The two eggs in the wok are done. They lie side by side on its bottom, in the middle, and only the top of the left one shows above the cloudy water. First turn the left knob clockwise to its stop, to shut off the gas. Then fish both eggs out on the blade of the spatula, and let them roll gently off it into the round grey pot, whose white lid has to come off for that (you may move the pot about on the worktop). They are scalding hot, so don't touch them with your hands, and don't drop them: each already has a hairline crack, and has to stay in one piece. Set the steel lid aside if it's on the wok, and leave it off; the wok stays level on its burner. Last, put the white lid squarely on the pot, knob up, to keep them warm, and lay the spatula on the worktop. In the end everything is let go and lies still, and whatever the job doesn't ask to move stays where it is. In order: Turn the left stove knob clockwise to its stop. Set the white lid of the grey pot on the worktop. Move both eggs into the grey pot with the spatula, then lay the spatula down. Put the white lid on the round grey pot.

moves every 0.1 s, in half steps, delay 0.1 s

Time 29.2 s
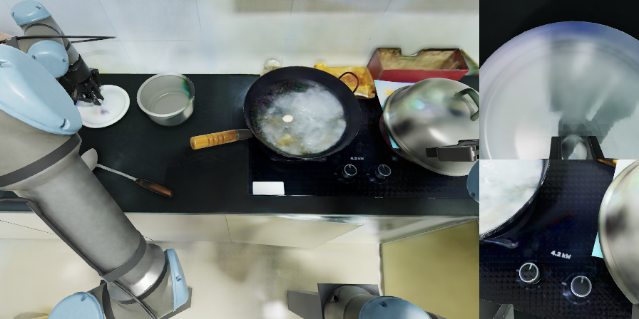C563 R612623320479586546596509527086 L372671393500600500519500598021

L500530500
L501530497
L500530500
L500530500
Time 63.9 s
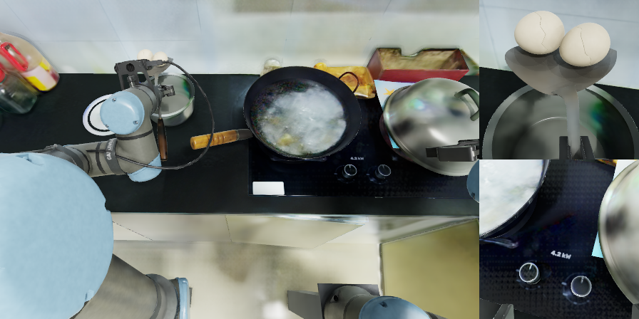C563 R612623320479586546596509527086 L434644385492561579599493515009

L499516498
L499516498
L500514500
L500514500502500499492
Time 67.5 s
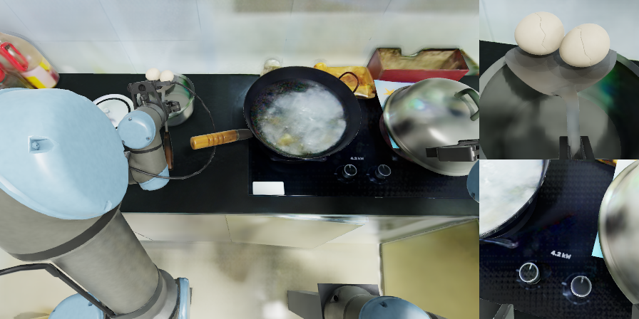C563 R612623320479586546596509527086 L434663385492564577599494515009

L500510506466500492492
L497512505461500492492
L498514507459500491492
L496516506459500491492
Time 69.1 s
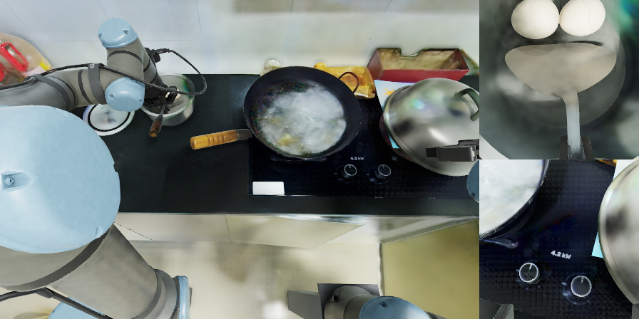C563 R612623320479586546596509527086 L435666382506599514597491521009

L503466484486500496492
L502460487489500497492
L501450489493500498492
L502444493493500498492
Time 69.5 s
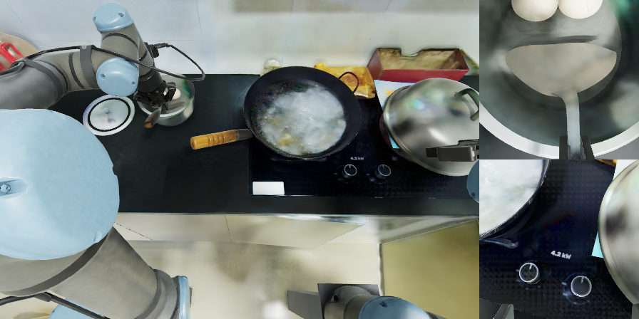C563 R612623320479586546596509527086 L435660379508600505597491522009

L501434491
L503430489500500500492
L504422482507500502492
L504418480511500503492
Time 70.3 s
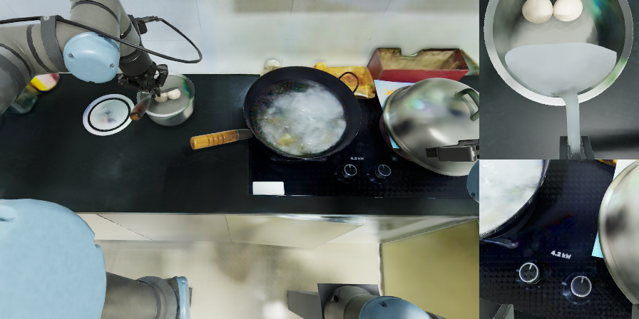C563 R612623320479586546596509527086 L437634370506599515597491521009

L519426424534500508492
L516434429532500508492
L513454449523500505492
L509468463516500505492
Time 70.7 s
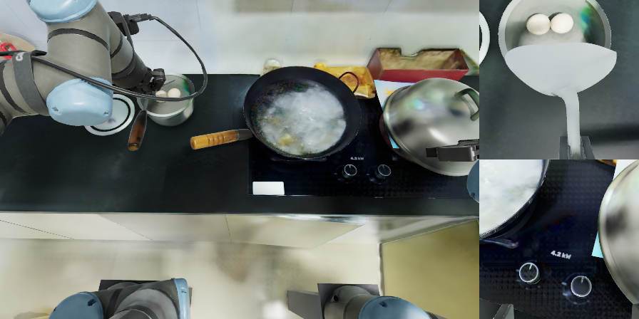C563 R612623320479586546596509527086 L440621358502594535598491519009

L504486486507500502492
L502494493
hold
hold
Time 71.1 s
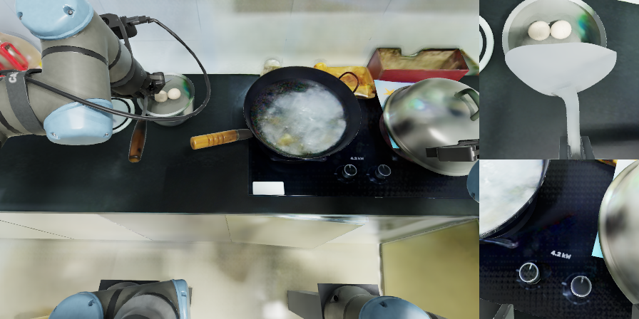C563 R612623320479586546596509527086 L441619354500592539598492519009

hold
L494504502500498500492
L480520509501492502492
L460544518502482506492
L438572523501474510492
L421590522502466512492
L407604518504460513492
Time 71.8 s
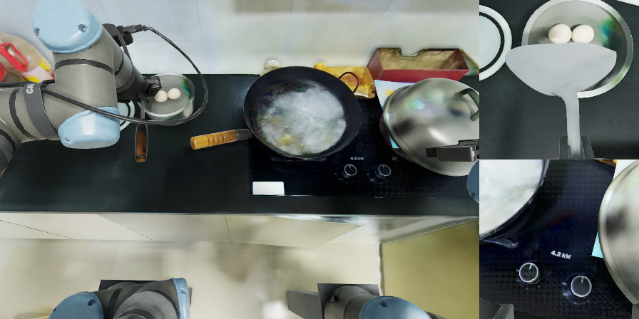C563 R612623320479586546596509527086 L433627358492591540595495530009

L398612509507452515492
L389618495508448516492
L387616478510446518492
L389610463513446519492
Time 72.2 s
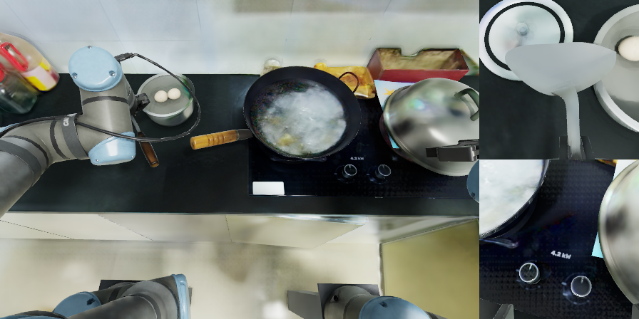C563 R612623320479586546596509527086 L415647359472588538582502557009

L397598450513448519492
L403586437515448518492
L415572429515452518492
L426558423516456516492
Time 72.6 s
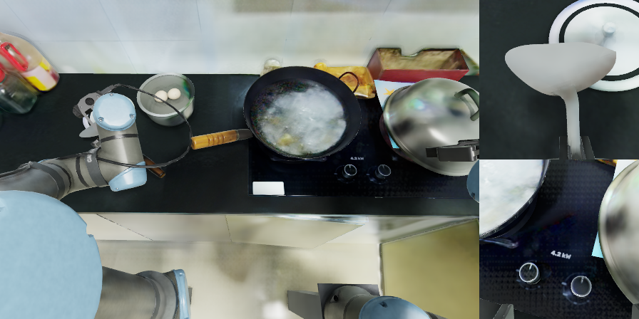C563 R612623320479586546596509527086 L396664350450580533559504580009

L440542427513462515492
L453530434513468513492
L468520448508476510492
L480512466504486507492
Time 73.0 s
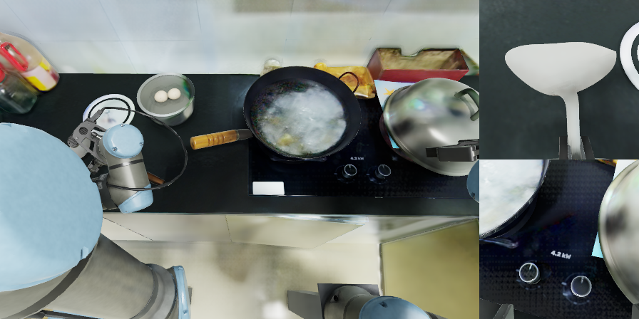C563 R612623320479586546596509527086 L386672338436572526539501592009

L491506484501494502492
L498502494
hold
hold
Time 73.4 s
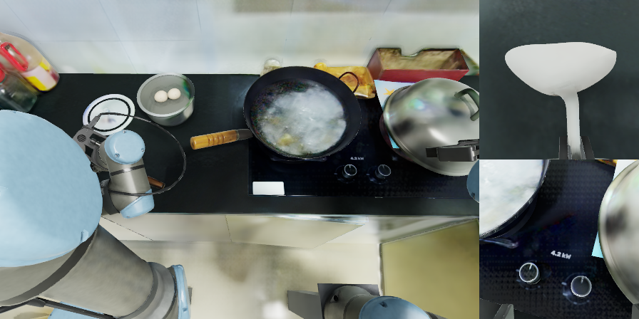C563 R612623320479586546596509527086 L384673335434571524535500594009

hold
L500504500
L500506500
L500514500
L500520500
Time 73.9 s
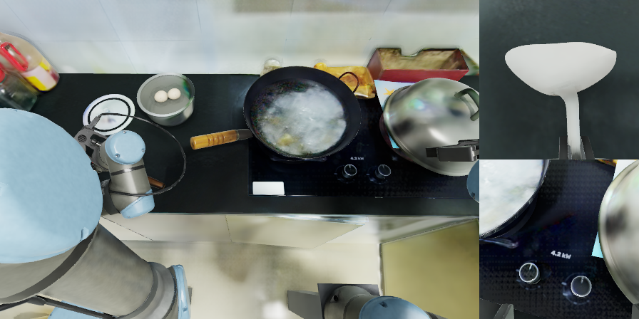C563 R612623320479586546596509527086 L384673335434571524535500594009

L499528498
L499530498
L499532498
L500532500
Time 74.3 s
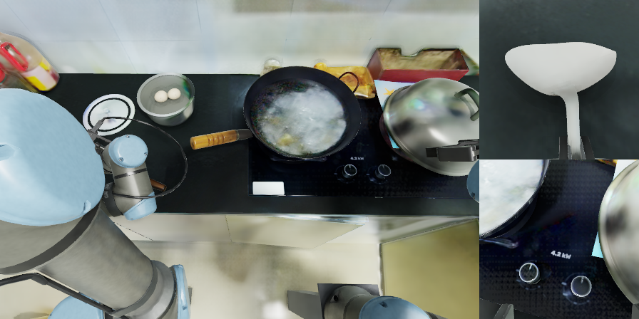C563 R612623320479586546596509527086 L384678335434571524535500594009

L500528500
L500524500
L500518500
L499516498
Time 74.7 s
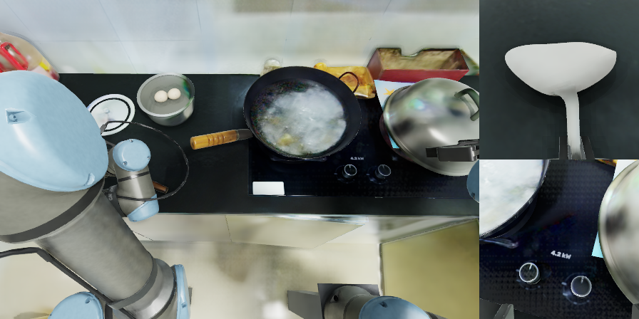C563 R612623320479586546596509527086 L384683335434571524535500594009

L499512498
L501510497
L500504500500500500522
L500502500500500500522
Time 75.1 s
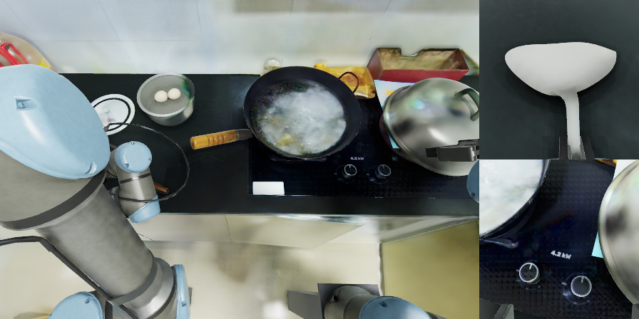C563 R612623320479586546596509527086 L384685335434571524535500594009

L500494500500500500522
L500488500500500500510
L500460500
L500438500
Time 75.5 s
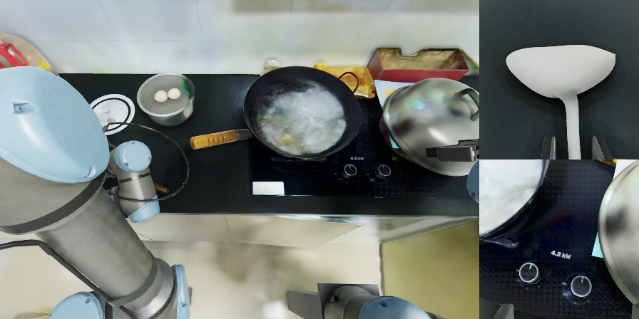C563 R612623320479586546596509527086 L384683334434571524535500594031

L500408500503500501509
L499398503503500501509
L499412503500500500508
L499438503
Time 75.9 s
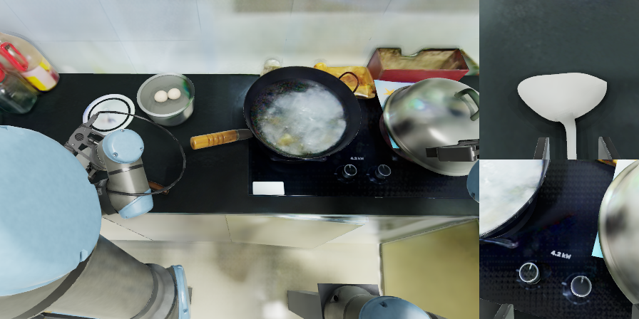C563 R612623320479586546596509527086 L384668334434571525535500594040

L500472500
L500488500
hold
hold
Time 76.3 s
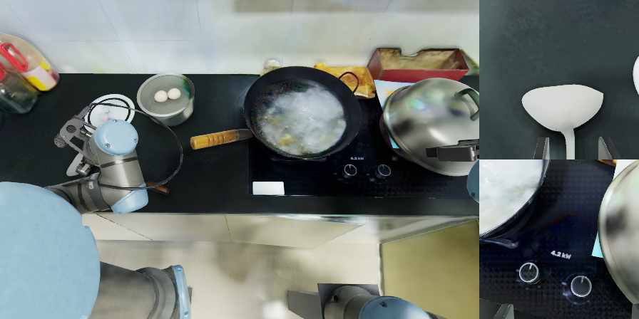C563 R612623320479586546596509527086 L384662334434571524535500594040

L499502509
L495508529498500494500
L491516560496500487500
L485522589492498477500
L482528609490498470500
L477530621488496464500
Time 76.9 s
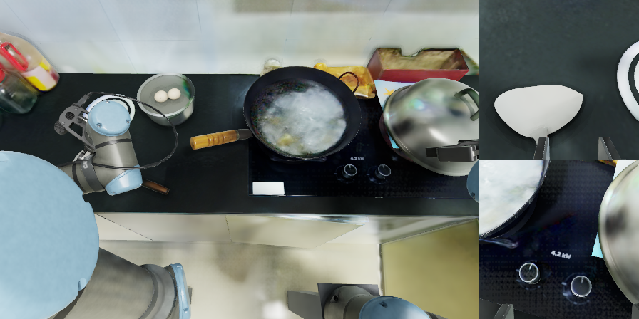C563 R612623320479586546596509527086 L382665346441578522534500594040

L475530626487496460500
L473526627486492458500
L473520621485490456500
L475514609487488456500
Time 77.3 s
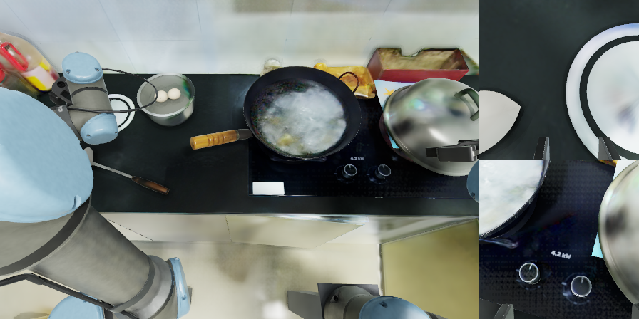C563 R612623320479586546596509527086 L378670369462592513531500595040

L478508598488488458500
L479502583489488461500
L481496570491488465500
L486494553492488469500
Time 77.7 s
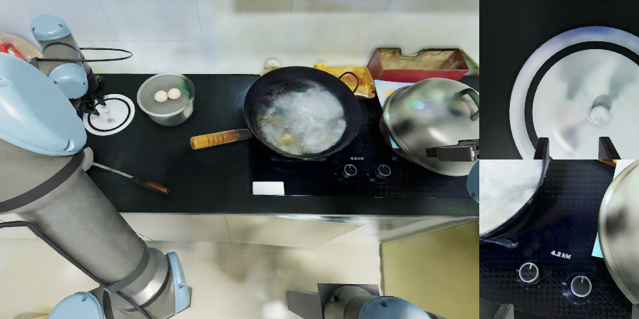C563 R612623320479586546596509527086 L374671386486599504524500597040

L490494539494490477500
L493496523497494484500
L497500509498496494500
hold
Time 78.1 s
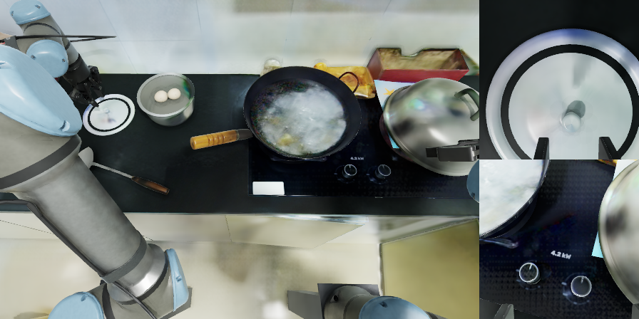C563 R612623320479586546596509527086 L372669393500600500519500598040

hold
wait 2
L500504500
L500506500
L500512500
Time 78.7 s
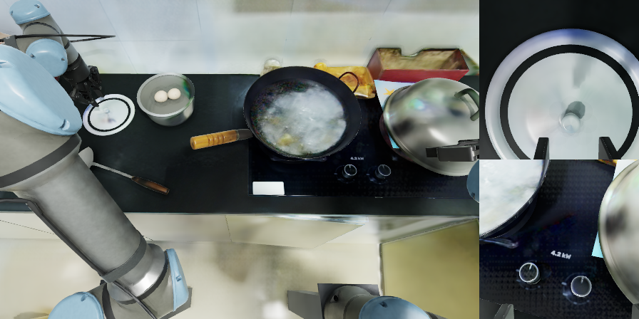C563 R612623320479586546596509527086 L372670393500600500518500598040

L500518500
L502524499
L502528499
L501530497
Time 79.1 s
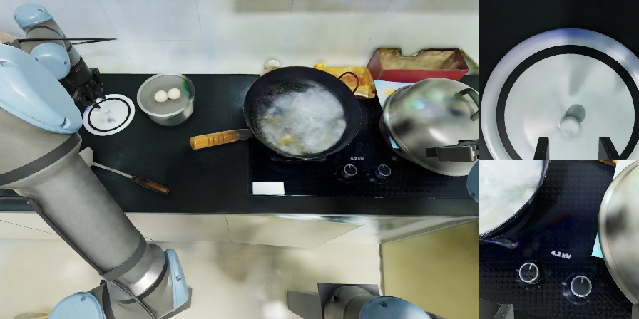C563 R612623320479586546596509527086 L372673393500600500518500598040

L501530497
L501528497
L500528500
L501528497
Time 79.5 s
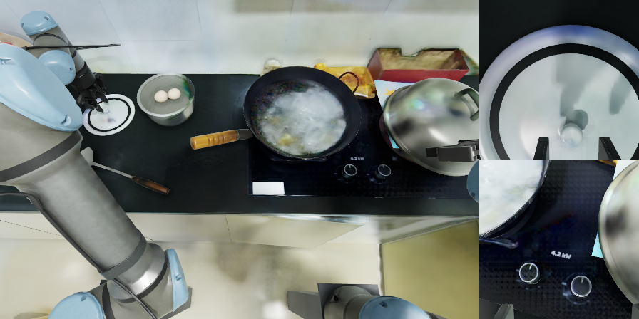C563 R612623320479586546596509527086 L372678393500600500518500598040

L501528497
L501524497
L500520500
L500514500
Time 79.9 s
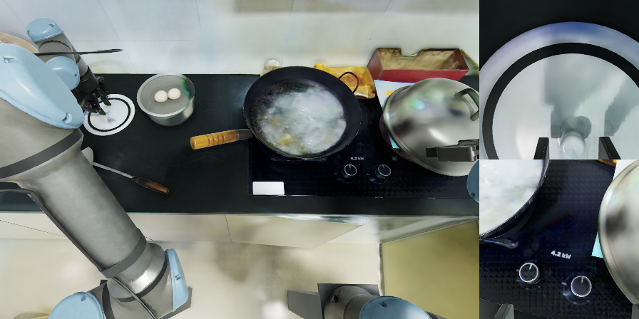C563 R612623320479586546596509527086 L372682393500600500518500598040

L501512497
L501506497500500500461
L501504497500500500461
L500502500500500500463
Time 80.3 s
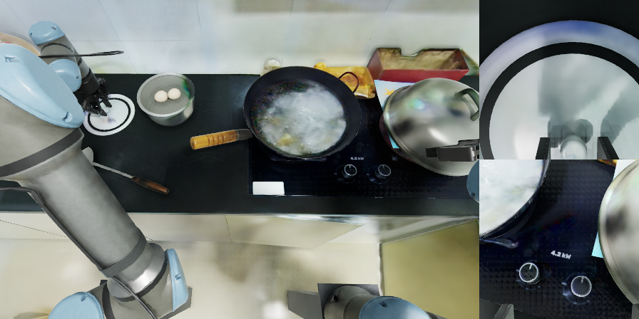C563 R612623320479586546596509527086 L372683393500600500518500598029

L500502500500500500480
L500502500500500500480
L500500500500500500480
L500498500
L500494500
L500474500
L500454500
L498424501
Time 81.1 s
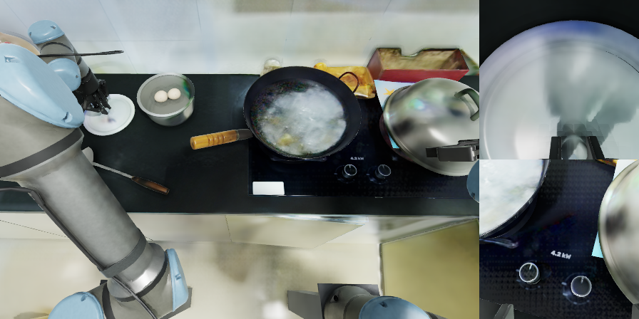C563 R612623320479586546596509527086 L372682393500600499518501598021

L500410500
L499394503
L499390503
L499398503
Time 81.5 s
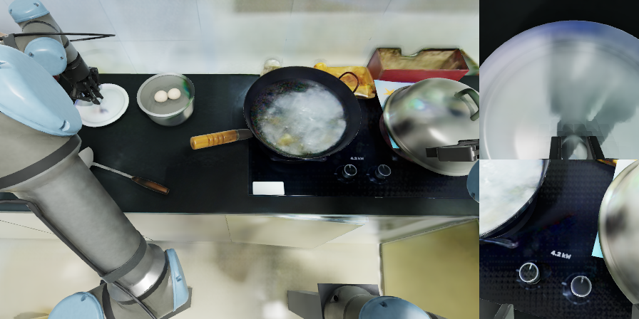C563 R612623320479586546596509527086 L372666393500600499518501598021

L500408500
L500436500
L498452501
L499478503
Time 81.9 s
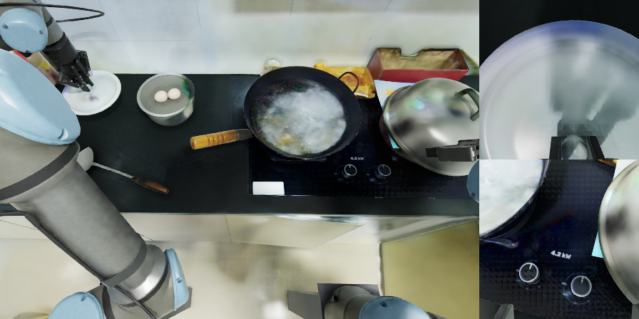C563 R612623320479586546596509527086 L372652393500600499518501598021

L499486503
L500494500
L500496500
L500496500
L500496500
hold
L535500509
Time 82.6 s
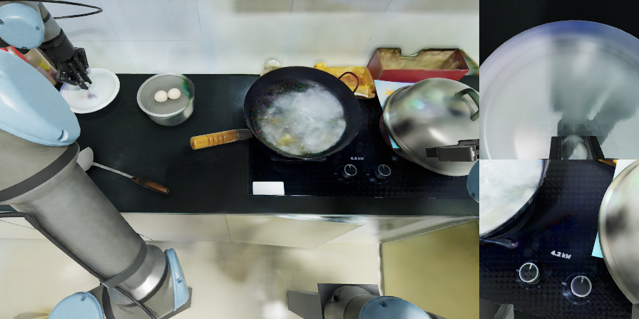C563 R612623320479586546596509527086 L372650393500600500518500598021

L621506529
L728514544
L798518540
L702514519
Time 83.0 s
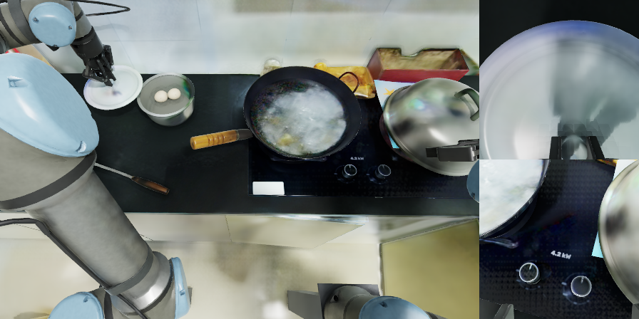C563 R612623320479586546596509527086 L398651398500600500518500598021

L676512504
L621508497
L604506497
L527504497
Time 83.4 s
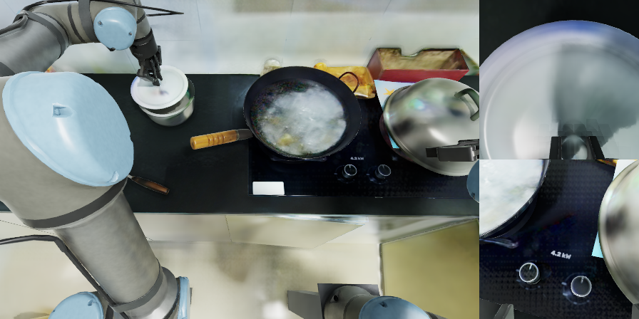C563 R612623320479586546596509527086 L430653399500600500518500598021

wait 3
L500506500
L500508500
L500516500
L499520498
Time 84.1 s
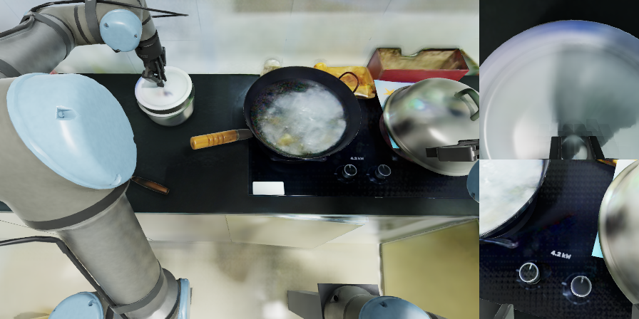C563 R612623320479586546596509527086 L432654399500600500518500598021

L499524498
L500524500
L500522500
L500520500
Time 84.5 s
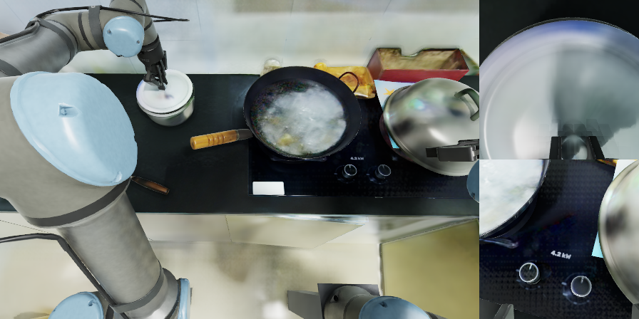C563 R612623320479586546596509527086 L432658399500600500518500598021

L500516500
L500514500
L500510500
L500508500
